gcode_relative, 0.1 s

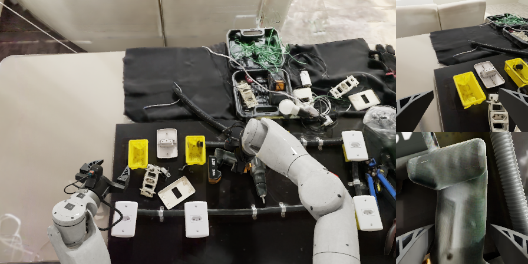R 539 -125 17, 6 20 -98, 95 -32 -1, 64. L 470 291 198, 79 -27 -55, -31 -95 1, 90. Camera 67 57 1244, 44 -3 -90, -5 -100 1

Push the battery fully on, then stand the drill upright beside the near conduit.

T1 G91 G1 X-1.3 Y1.8 Z2.0 A0.0 B0.0 C0.0 S23.3
